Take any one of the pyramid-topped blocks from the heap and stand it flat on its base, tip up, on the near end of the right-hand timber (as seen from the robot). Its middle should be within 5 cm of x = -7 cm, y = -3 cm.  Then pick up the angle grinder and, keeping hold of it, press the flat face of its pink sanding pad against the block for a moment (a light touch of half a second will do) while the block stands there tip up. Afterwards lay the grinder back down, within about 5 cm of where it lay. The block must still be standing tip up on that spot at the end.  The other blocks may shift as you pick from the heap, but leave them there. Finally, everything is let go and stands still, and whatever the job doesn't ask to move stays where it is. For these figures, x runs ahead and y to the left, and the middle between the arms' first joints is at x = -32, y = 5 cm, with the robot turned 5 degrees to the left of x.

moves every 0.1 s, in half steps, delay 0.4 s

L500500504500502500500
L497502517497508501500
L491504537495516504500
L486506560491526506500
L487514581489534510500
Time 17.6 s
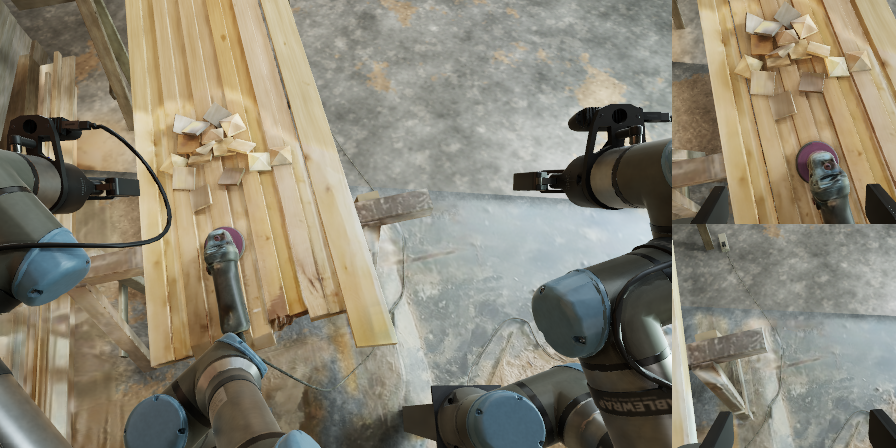C564 R583647338499587550600501500088 L396651339501588547600497503088

L490526602486542510500
L499542622485548512500
L508558642483554513500
L523578656482558514500
L540600666483562516500
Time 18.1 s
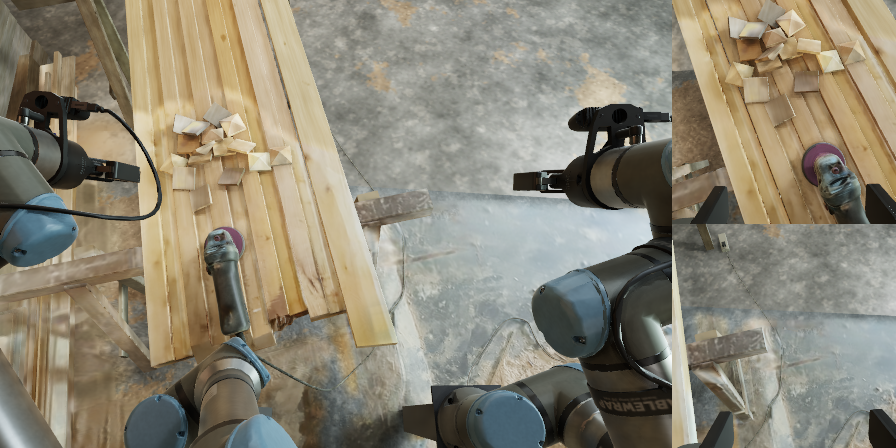C564 R583647338499587550600501500088 L394653350506591541599500486088

L563622671483564516500
L584642668483564516500
L604658659483564516500
L618670644483562516500
L629676625486560515500
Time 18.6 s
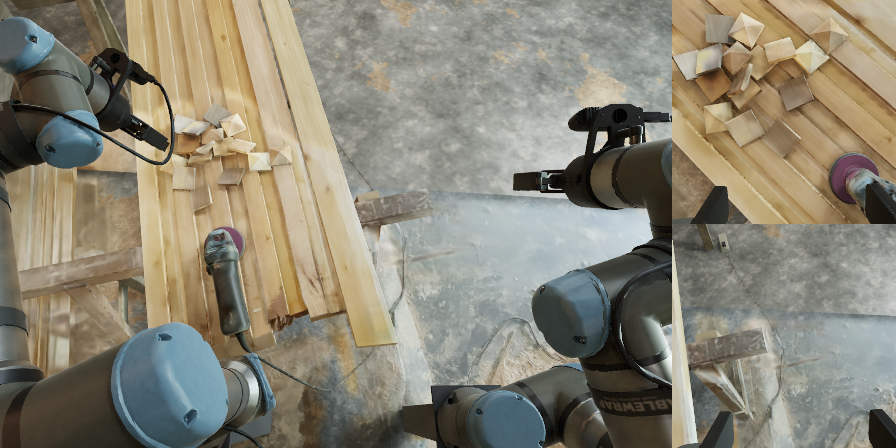C564 R583647338499587550600501500088 L399669383510596525583506445088

L633678604486556515500
L629670580488552511500
L617654561489546510500
L601630542492538509500
L577600527495528508500
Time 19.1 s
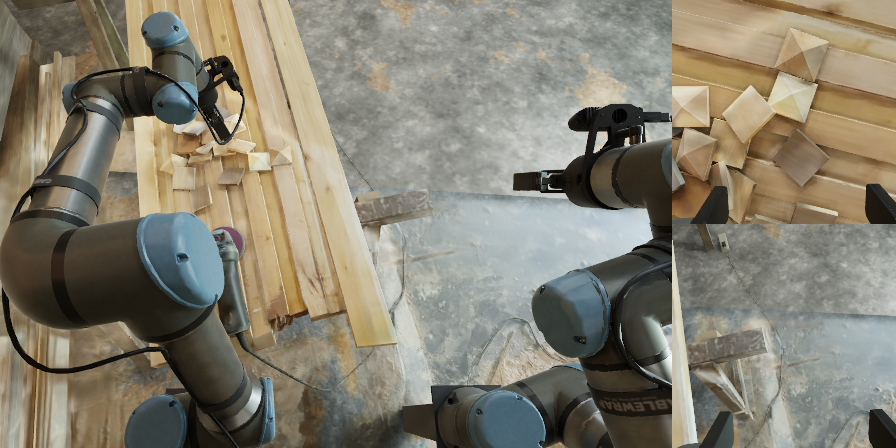C564 R583647338499587550600501500088 L423706416507599508547504412088

L548562513497516505500
L522528507499506502500
L505506503
hold
hold
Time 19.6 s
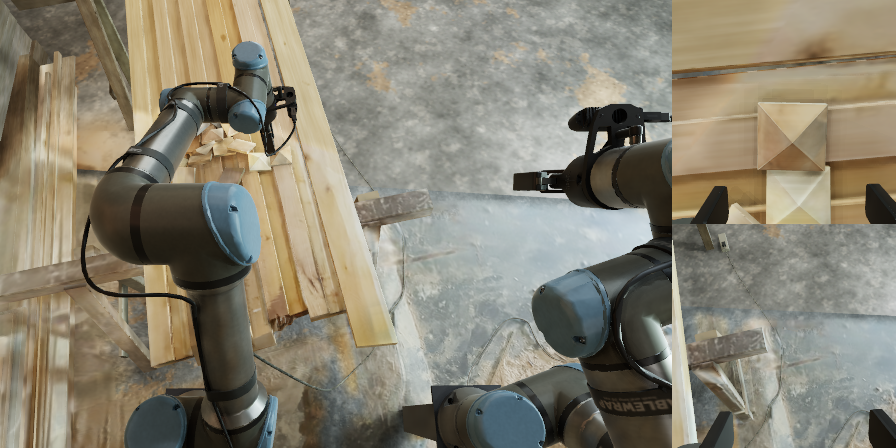C564 R583647338499587550600501500088 L446736427500600500518500402088

hold
L504512500
L507524500
L510534499
L510534499
L510534499
L508530498
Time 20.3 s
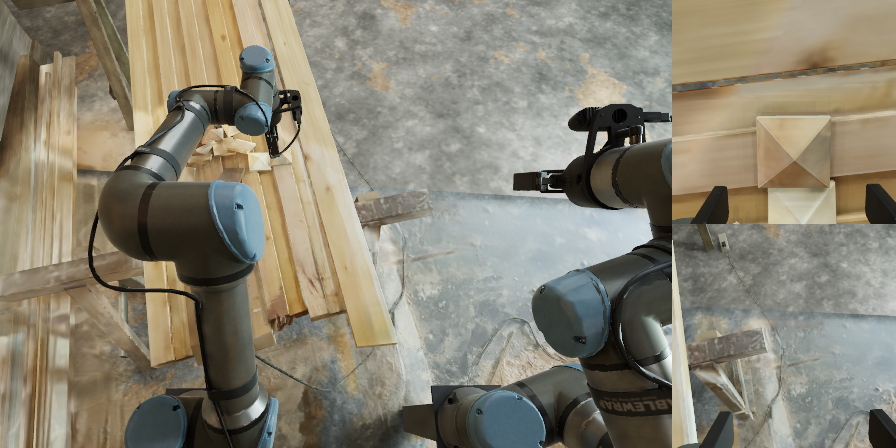C564 R583647338499587550600501500088 L448739428500600500516500401088

L504530498498502499493
L501532498498502499493
L501534498500502500494
L500532500
L501530498
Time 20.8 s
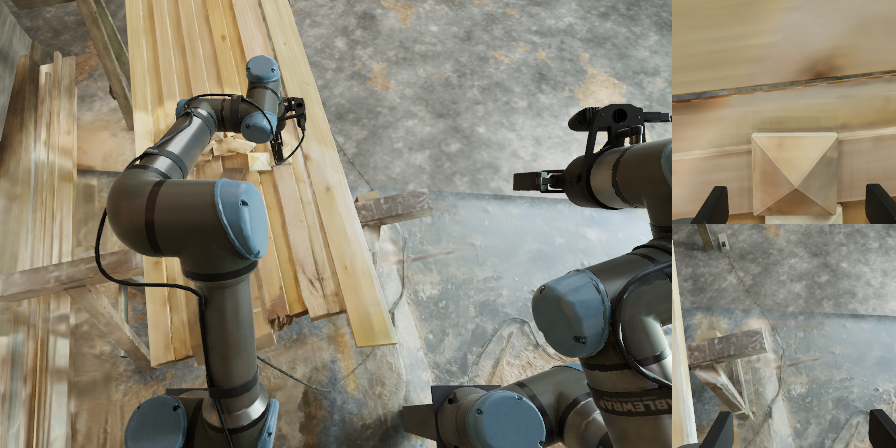C564 R583647338499587550600501500088 L450745428500600500516500401087

L501520498
L501510498498500499494
L501502498498500499494
L501502498498500499489
L498500499500500500495
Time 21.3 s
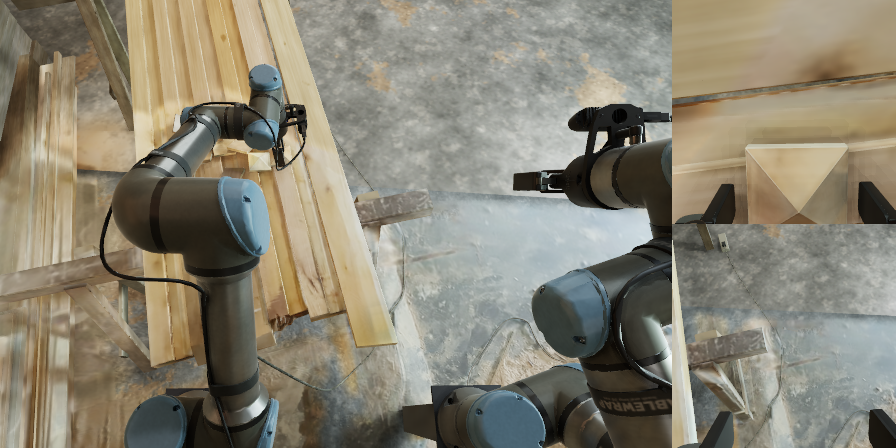C564 R583647338499587550600501500088 L450752428500600500515500401081

L498498499500500500489
L498498499500500500494
L500496500500500500487
L500496500500500500491
L500496500500500500460
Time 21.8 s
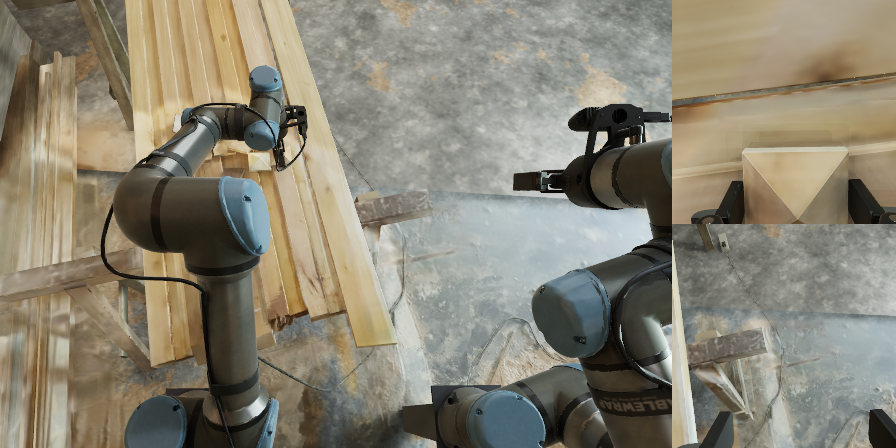C564 R583647338499587550600501500088 L450753428500600500515500401069

L500496500500500500460
L500496500500500500460
hold
hold
hold
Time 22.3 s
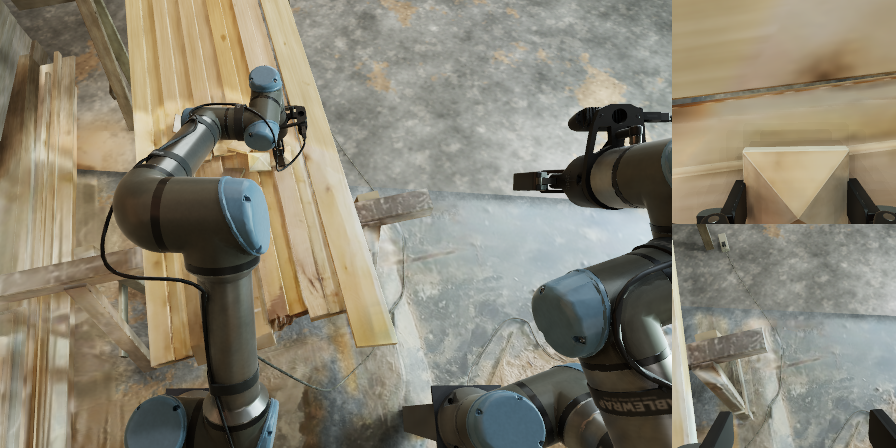C564 R583647338499587550600501500088 L450753427500600499515499401065

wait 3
L500488500
L500476500
L500468500
L500468500
L500468500
L500466500
L500476500
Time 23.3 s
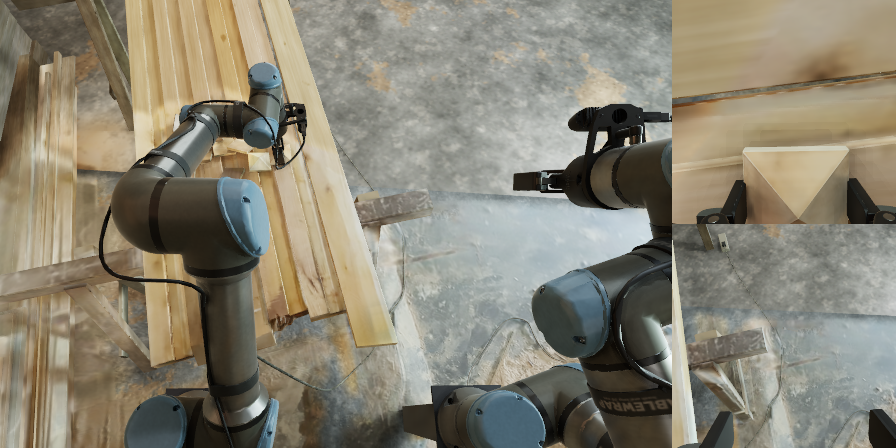C564 R583647338499587550600501500088 L450750427500600499515499401065

L500488500
hold
hold
hold
L518498490
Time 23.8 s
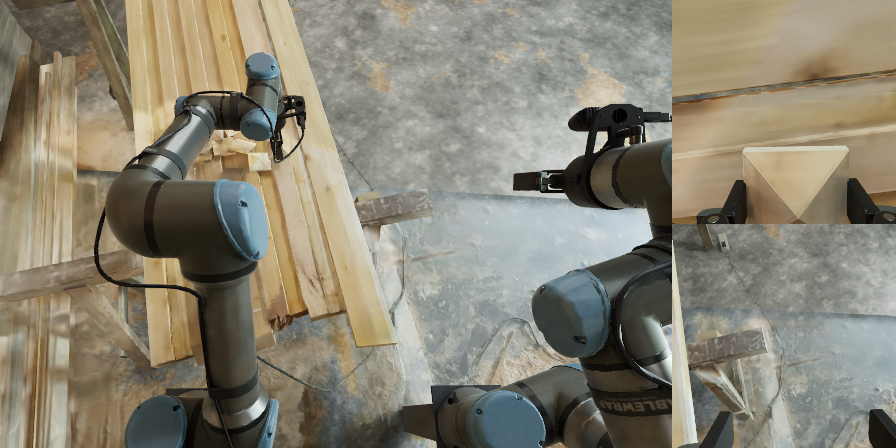C564 R583647338499587550600501500088 L450743427500600499515499401065

L566492454500498500490
L632484398
L689478337500494500490
L716474281
L645484343
L636486311500496500490
L632492269500494500490
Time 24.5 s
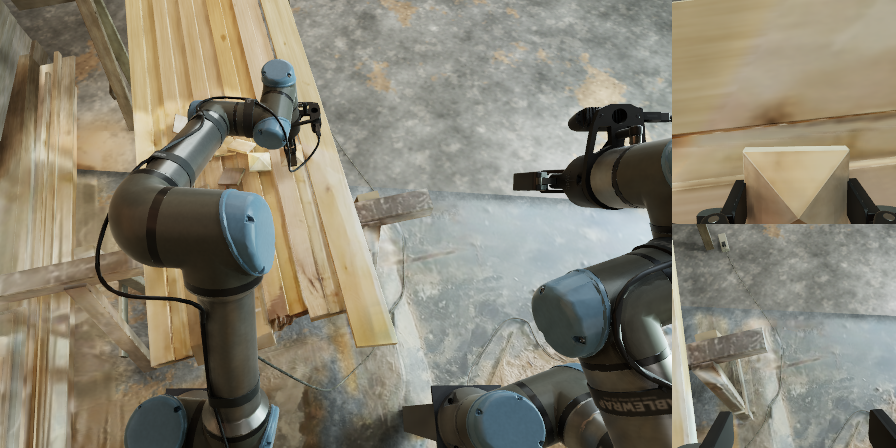C564 R583647338499587550600501500088 L460742420500600499516499401065

L618494288
L589498285500496500490
L569504265500494500490
L557504283
L530506311
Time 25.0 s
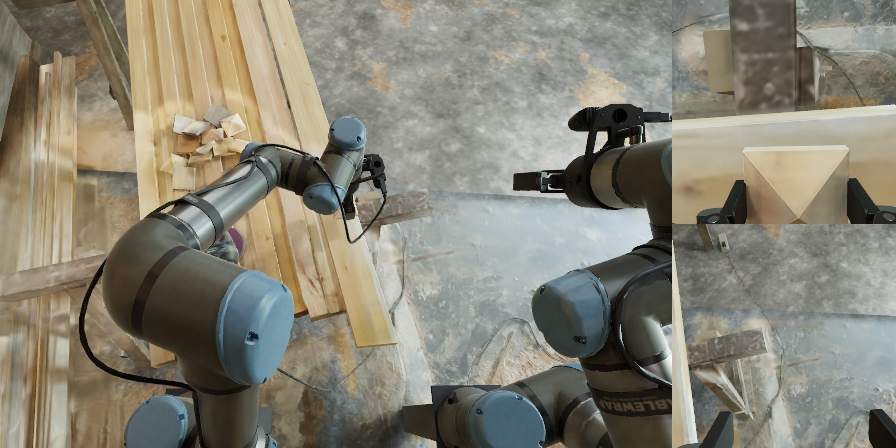C564 R583647338499587550600501500088 L498737375500600499520499402065

L511512323500498500490
L508514291
L498510371500496500490
L497506444
L498504485
